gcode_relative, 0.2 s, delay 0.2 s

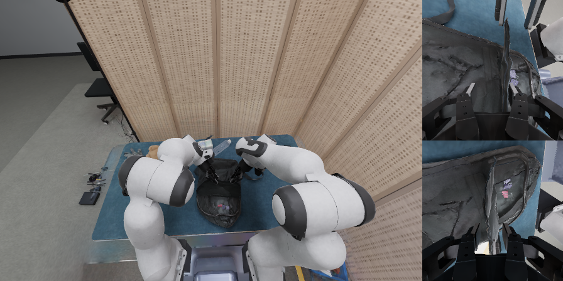R 352 -105 183, -24 51 -82, -91 17 37, 32. L 373 -1 137, -38 -54 -75, -91 5 42, 44. Camera -114 -11 1091, 64 3 -77, 1 -100 -3

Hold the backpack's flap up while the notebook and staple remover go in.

T1 G91 G1 X-2.8 Y4.7 Z-7.0 A-0.1 B-0.1 C-0.1 S40.1
T2 G91 G1 X0.0 Y0.0 Z0.0 A0.0 B0.0 C0.0 S43.7
